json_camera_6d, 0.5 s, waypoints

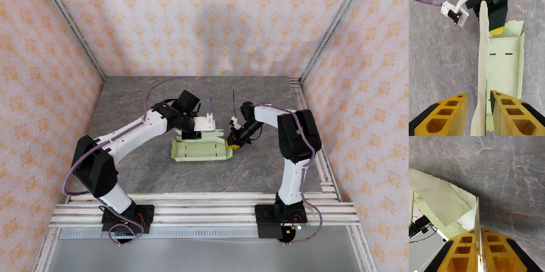R 116 50 912, -57 62 54, 80 29 52, 1. L -23 -23 813, 42 20 89, 5 97 -24, 27. Camera 851, 0 -49 -87
{"right": {"position": [0.116, 0.050, 0.912], "rotation": [-0.167, -0.732, 0.660, 0.804, 0.286, 0.521], "gripper": 0.001}, "left": {"position": [-0.023, -0.023, 0.813], "rotation": [0.909, -0.139, -0.394, 0.046, 0.970, -0.238], "gripper": 0.027}}

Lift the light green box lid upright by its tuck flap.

{"right": {"position": [0.116, 0.050, 0.912], "rotation": [-0.168, -0.733, 0.659, 0.804, 0.285, 0.522], "gripper": 0.000}, "left": {"position": [-0.016, -0.025, 0.816], "rotation": [0.896, -0.136, -0.423, 0.040, 0.973, -0.227], "gripper": 0.000}}
